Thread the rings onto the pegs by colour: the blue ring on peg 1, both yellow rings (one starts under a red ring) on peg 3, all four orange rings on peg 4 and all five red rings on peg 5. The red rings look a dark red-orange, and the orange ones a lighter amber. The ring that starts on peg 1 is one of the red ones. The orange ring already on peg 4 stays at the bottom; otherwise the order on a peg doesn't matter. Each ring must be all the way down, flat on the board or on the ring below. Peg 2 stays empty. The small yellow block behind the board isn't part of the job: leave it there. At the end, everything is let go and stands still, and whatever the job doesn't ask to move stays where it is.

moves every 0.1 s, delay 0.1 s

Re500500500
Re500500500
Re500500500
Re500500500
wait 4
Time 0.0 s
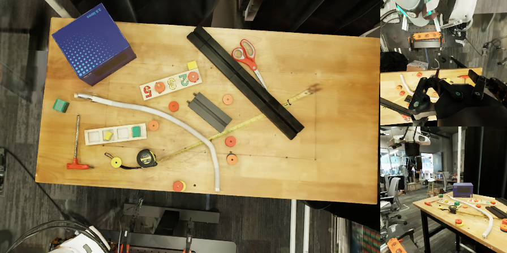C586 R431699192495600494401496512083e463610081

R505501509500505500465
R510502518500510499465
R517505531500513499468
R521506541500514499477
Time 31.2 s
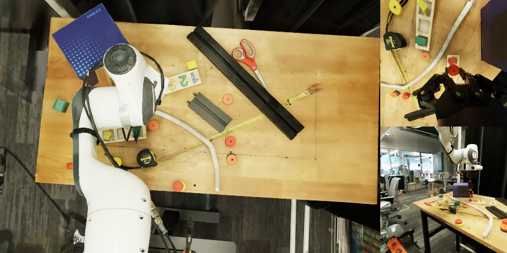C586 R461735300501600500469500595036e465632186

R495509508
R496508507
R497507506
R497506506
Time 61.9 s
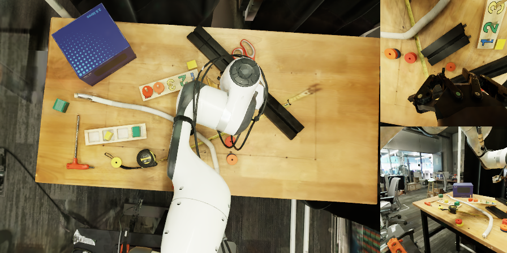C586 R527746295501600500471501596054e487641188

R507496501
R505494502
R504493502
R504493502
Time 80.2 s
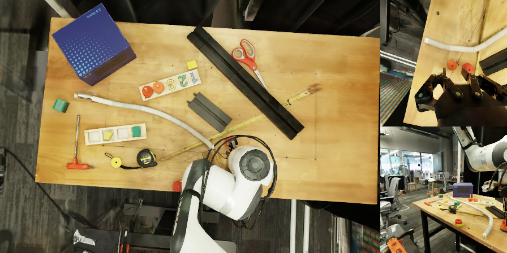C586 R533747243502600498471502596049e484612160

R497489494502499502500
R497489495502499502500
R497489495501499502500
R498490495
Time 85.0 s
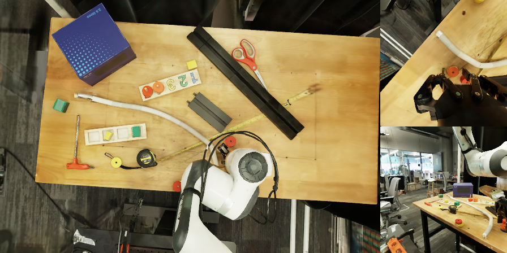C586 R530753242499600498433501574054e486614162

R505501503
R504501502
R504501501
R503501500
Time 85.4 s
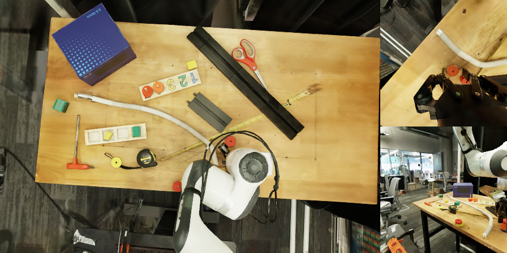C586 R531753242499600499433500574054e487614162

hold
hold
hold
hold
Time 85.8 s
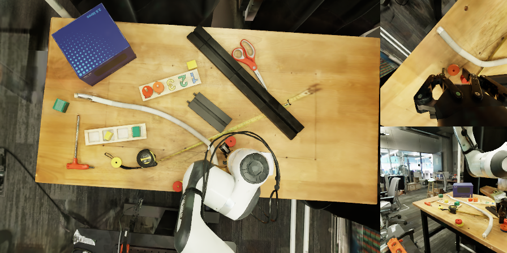C586 R532753243499600500432500573054e487614162

hold
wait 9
R500499500500501499460
R500499500500501499460
R499499500500501500460
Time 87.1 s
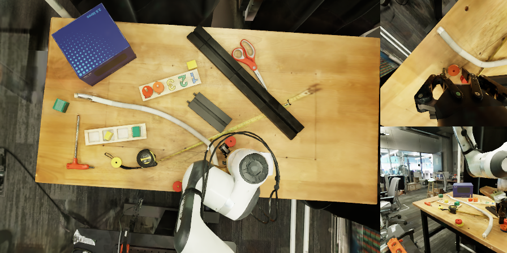C586 R532753242500600500432500573051e487614162

R499499499500501500460
R499499499500501500464
R499499499500501500464
R499499499500500500464
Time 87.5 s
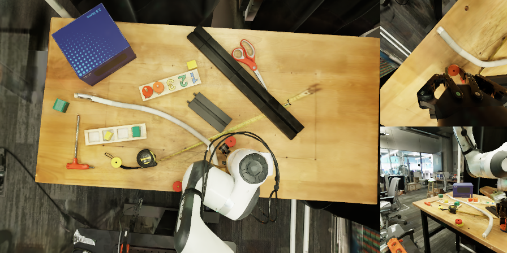C586 R532753242500600500432500573036e487614162

hold
hold
hold
hold
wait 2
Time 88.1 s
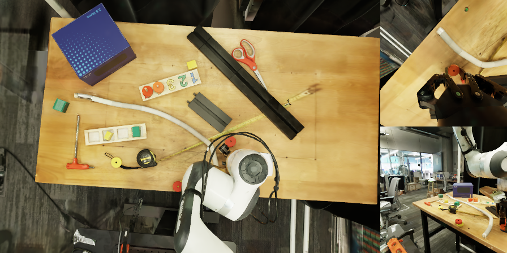C586 R531753242500600500432500574036e487614162

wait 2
R500496500
R500492500
R500484499
R500478498
R488473508499503501490
R476469517498506501490
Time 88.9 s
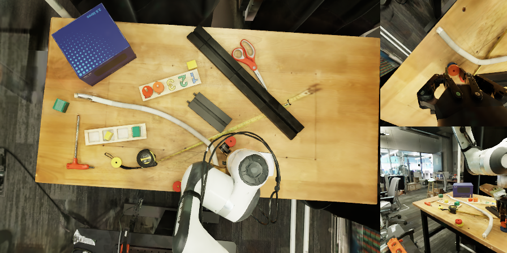C586 R532749243501600502432499574036e486613160

R467473526498508501490
R464478533498508501490
R465484535498508501490
R478491525497506501490
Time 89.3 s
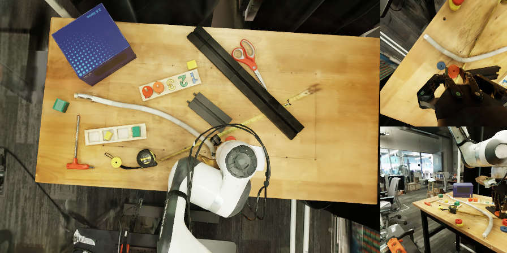C586 R524742249501600502436499577036e482610158

R480494525497506501490
R479496528497507501490
R474497534497507501490
R479500529497505501490
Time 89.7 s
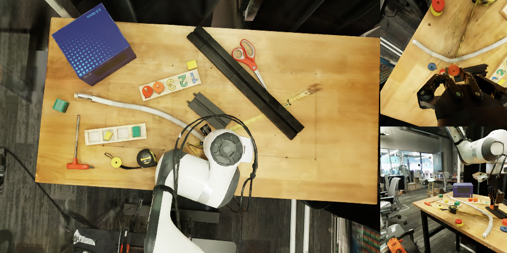C586 R514738257501600503442498581036e479611160

R478503531496505501490
R477504533496506501490
R473504537496507501490
R480505531497506501490
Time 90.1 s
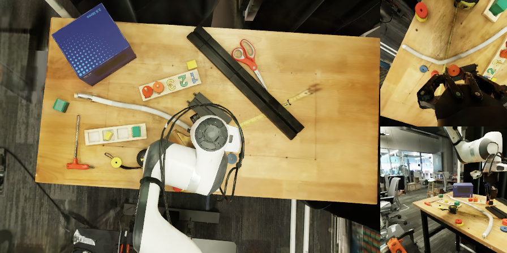C586 R506736265500600503446498584036e477612163

R478506532497506501490
R477506534497506500490
R473506538496507500490
R478506531496505501490
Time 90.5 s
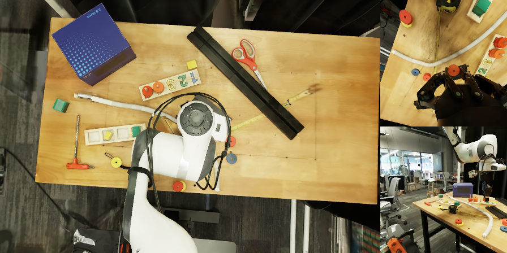C586 R499735273501600503451498587036e476615167

R477507533497506501490
R476508534497507501490
R472508538497507501490
R478508531497505501490
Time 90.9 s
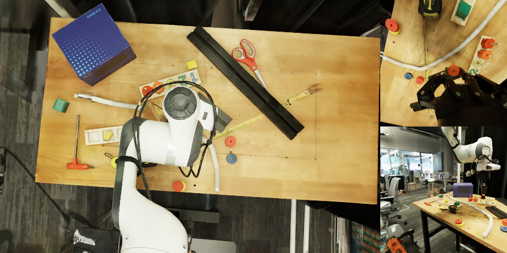C586 R491735281500600503456498590036e474618172

R477509533496506500490
R476510534496506500490
R472511538497507500490
R478511531497506501490
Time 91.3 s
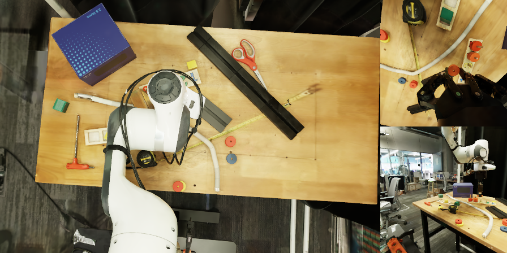C586 R484735287500600502460498592036e472622176

R480512530497506501490
R483512527497506501490
R484512527497505501490
R484512524497505500490
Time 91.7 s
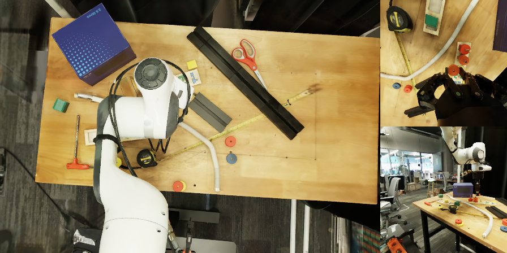C586 R476736295500600503465498594036e470627181

R485511521497504500490
R490510516496503500490
R493510513496502500490
R496510512497502500490
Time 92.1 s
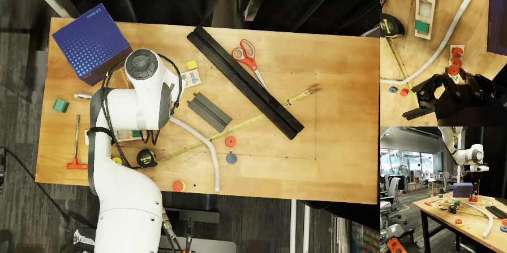C586 R471737300500600502468498595036e468631185

R496511512497502500490
R495511511497501500490
R494511511497501500490
R494511510497501500490
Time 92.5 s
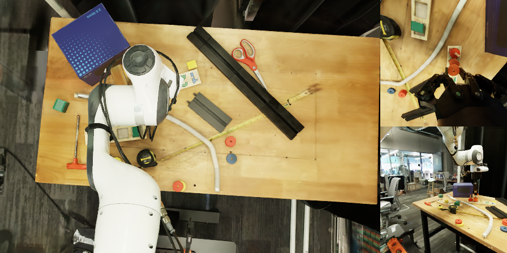C586 R470738302500600502469498595036e467633187

R496510508497501500490
R498509506497501500490
R500508504497501501490
R501507503497501501490
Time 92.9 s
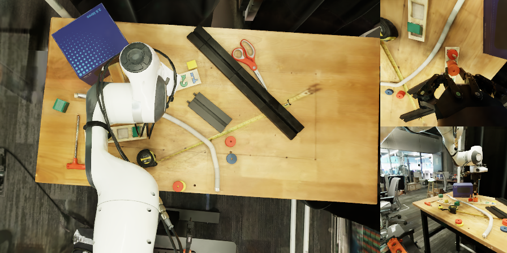C586 R468739304501600502469498595036e467635188

R500506504
R500503505
R500500505
R500498503
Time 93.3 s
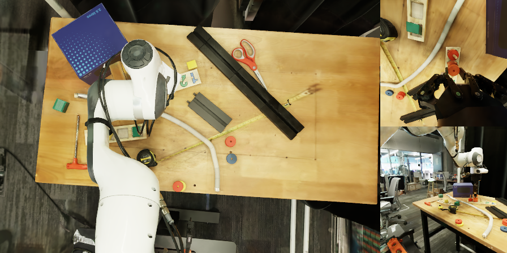C586 R469741304501600500470500595036e467638190

R499497501
R499498499
R499499498
R499500498
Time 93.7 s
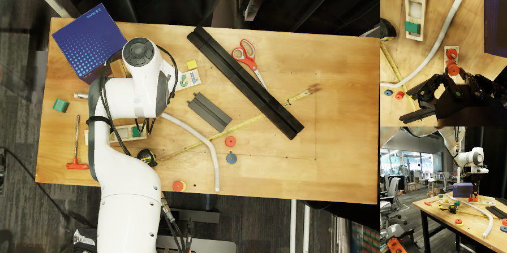C586 R469741306500600500470500595036e467639191

R499500498
R500500498
R500500498
R500500498
R500500498
R500500498
R500500498
R500500498
R500500498
R500499498
hold
R500498499
R500498499
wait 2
R500499499
R500500500
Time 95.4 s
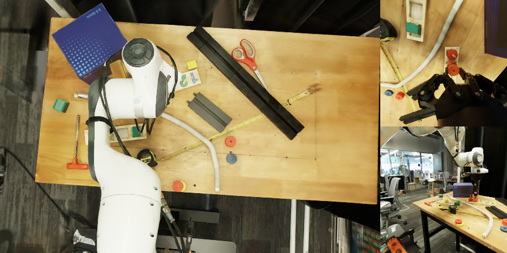C586 R468741305500600500470500595036e467638190

R500501500
R500502501
R500502501
R500502501
R500502502
R500502502
R500502502
R500502502
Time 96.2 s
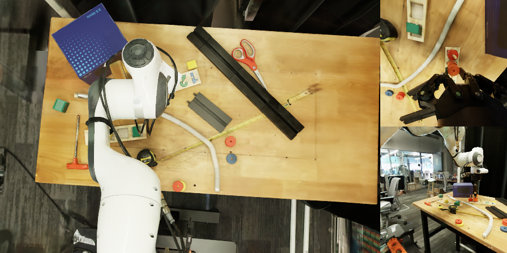C586 R468741305500600500470500595036e467638190

R500503501
R500503501
R500503501
R500502501
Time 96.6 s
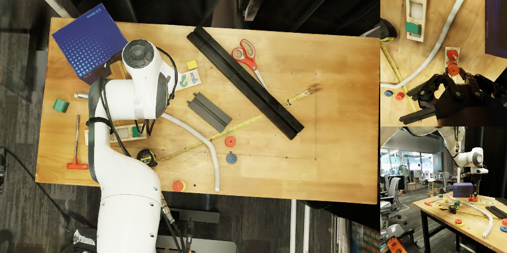C586 R468742305500600500470500595036e467638190

R500502501
R500502501
R500503501
R500503501
R500503502
R500502502
R500502502
R500502502
R500502502
R500502502
R500502502
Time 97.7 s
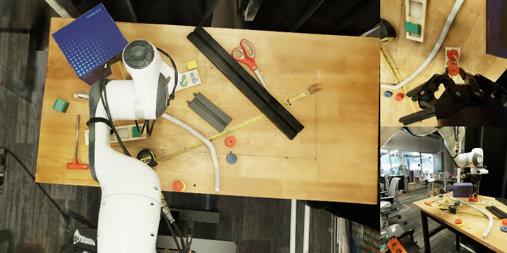C586 R468742305500600500470500595036e467638190

R500502502
R500501502
hold
R500500502
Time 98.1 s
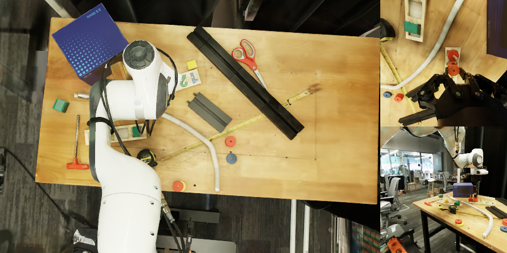C586 R468743305500600500470500595036e467639191

R500501502
hold
R500501502
R500502501
R500502501
R500502500
R500502500
R500501500
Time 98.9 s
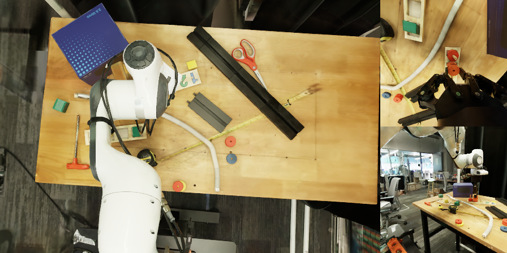C586 R468744305500600500470500595036e467639191

R500501500
R500502500
R500504500
R501503500
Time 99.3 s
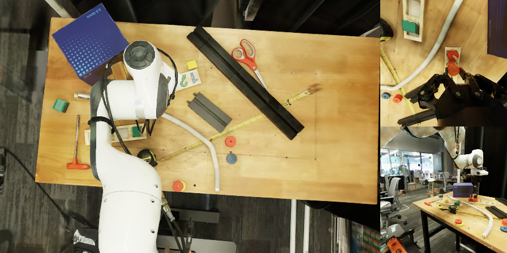C586 R468745305500600500470500595036e467640191

R501502500
R501502500
R501503500
R501503500
R501503500
R501503500
R501503500
R501503500
R501502500
R501502500
R501502500
R501500500500500499518
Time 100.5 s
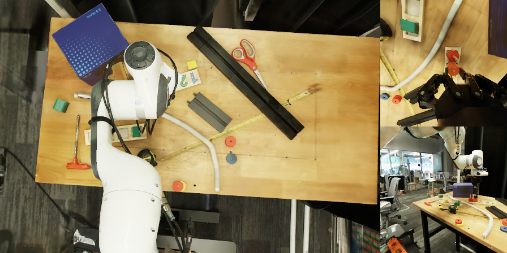C586 R468746305500600500470500595036e467640191

R501498499500500499518
R501489499500500499518
R501479499500500500512
R510473489500497500500
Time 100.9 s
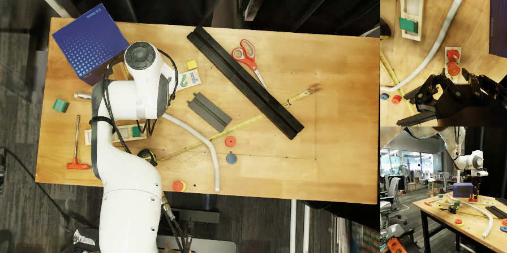C586 R469746305500600500470500595052e467640191

R520470477499494500500
R523472470498493500500
R528476459498493500500
R530479452498492500500
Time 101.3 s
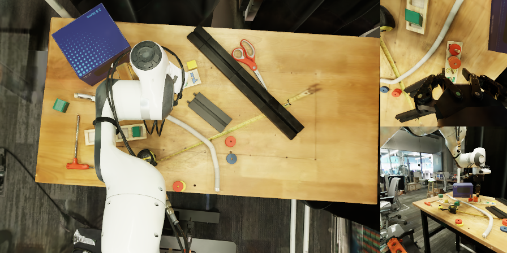C586 R474742305500600501465499594054e469637189

R531482448499492500500
R531485446499491500500
R530486445499491501500
R529487444499491501500
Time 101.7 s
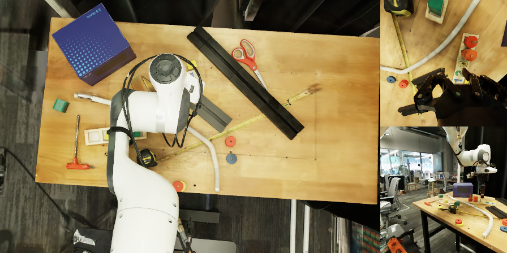C586 R485740296501600501458500591054e473630184

R528488445499491501500
R527490445500491501500
R526490446500491501500
R525492447500491501500
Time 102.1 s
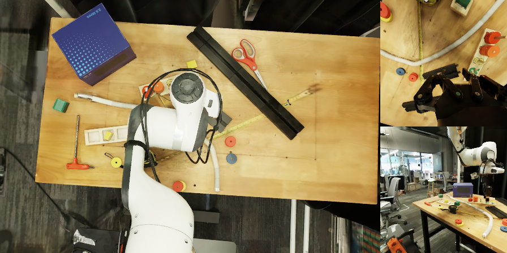C586 R497740284501600500450500586054e477624178

R525492447500491501500
R525493448500491501500
R525493449500491501500
R524494449500491501500
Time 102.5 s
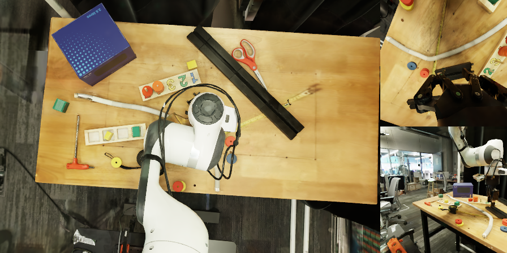C586 R507742273501600500442501582054e480619172

R524495450500492501500
R524496451500492501500
R524498452501491501500
R523499453501491501500
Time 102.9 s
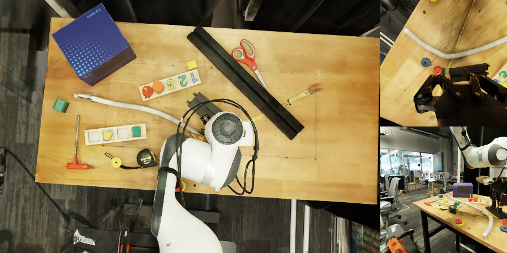C586 R518744262501600499435501576054e483616167

R522501453501491501500
R521502455501491501500
R517501460501492501500
R512503465501494501500
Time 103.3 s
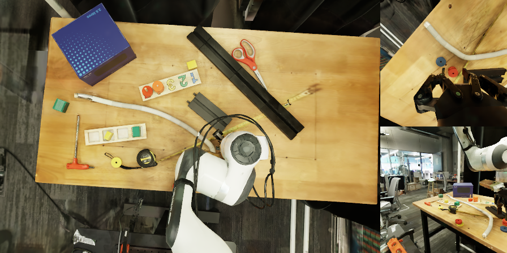C586 R528747252501600499429501570054e486615164

R507503471501497501500
R500500478
R495502484
R492503489
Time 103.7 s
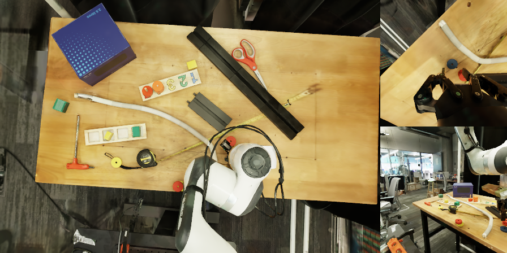C586 R534751246501600500426501568054e488615163

R491505492
R492503493
R492504494
R492505495
